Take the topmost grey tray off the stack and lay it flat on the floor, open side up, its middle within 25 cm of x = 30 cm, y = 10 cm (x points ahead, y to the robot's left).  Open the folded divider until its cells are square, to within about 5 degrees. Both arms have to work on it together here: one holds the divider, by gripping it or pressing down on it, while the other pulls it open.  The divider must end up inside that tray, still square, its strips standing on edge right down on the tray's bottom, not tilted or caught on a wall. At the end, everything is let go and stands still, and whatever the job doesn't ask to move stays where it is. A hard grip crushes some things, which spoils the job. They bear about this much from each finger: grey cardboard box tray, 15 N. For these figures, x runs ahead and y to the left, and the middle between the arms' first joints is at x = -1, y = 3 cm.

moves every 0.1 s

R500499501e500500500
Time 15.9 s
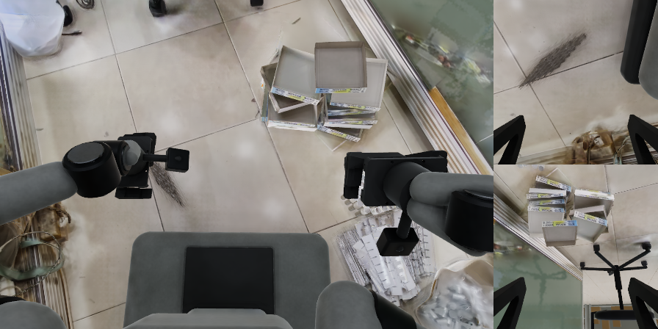C572 R553623287499582557400500497089e595620202 L447673294499600499502499400089e393586241

R501498502500501502500e500501501
R504496505500503505500e500502502
R507492509501505507500e500503503
R509489513501506510500e501503504
R511488516501507512500e501503506
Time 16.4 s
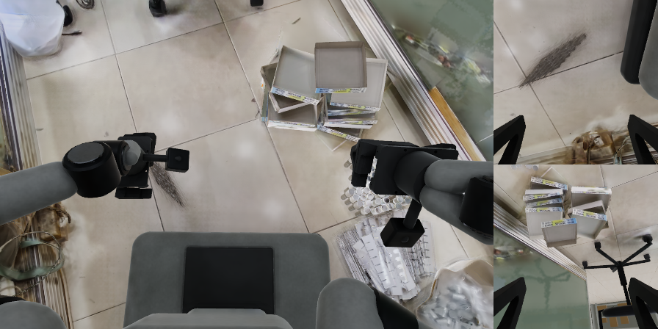C572 R556622291494582557401490503089e596621204 L447673294499600499502499400089e393586241

R513486518501508514500e501505507
R515485520501509516500e501506508
R517484523501510518500e501506509
R520484525501511519500e500506510
R521484527501512520500e500506512
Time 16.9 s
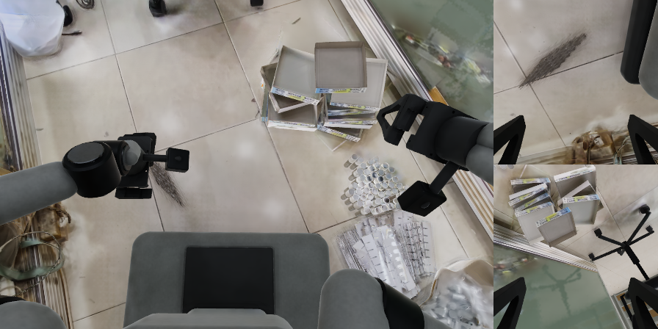C572 R564616301479579558410462520089e596623208 L447673294499600499502499400089e393586241

R523485529501512522500e500507514
R523487531500512523500e500507516
R524490533499512524500e500506518
R523492534499511524500e499505519
R523496536498511524500e499505521
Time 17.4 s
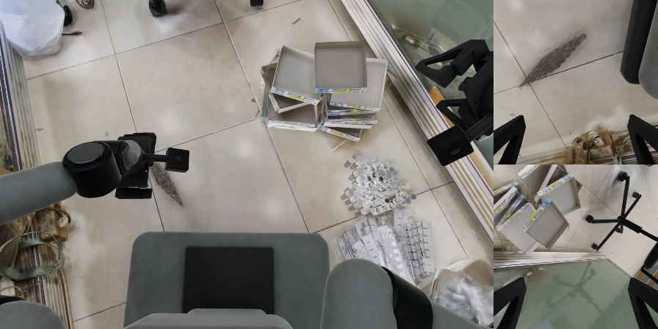C572 R576614317461569561438432538089e596626217 L447673294499600499502499400089e393586241

R520500538496511524500e498504523
R516504540495511524500e497503525
R513507541494510523500e496502526
R508512541493509521500e495500527
R502516542491509520500e495498527
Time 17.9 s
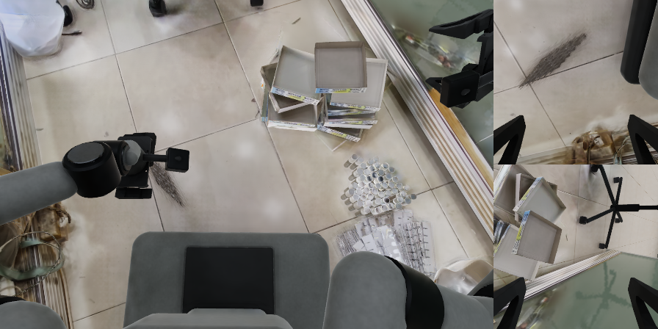C572 R582623337446560559476422558089e594627229 L447673294499600499502499400089e393586241

R495520542490508518500e494497528
R489524541489508516500e492496529
R483526539489507514500e491494528
R478528536488506511500e491491529
R475531533487505508500e490489529
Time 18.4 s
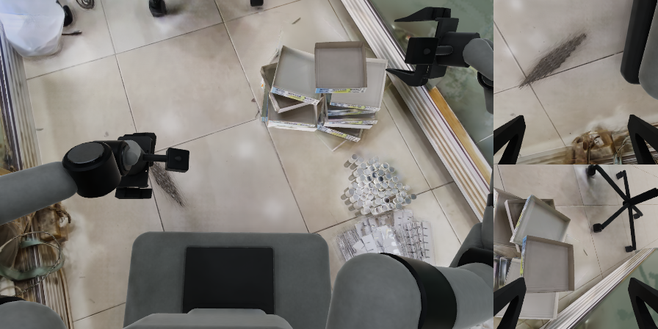C572 R574641355438560551502436577089e591624242 L447673294499600499502499400089e393586241

R472530529487504505500e489487528
R470531525487504503500e488486527
R471531520487504500500e488485525
R473531516488504497500e487483523
R477530512489504494500e487482522
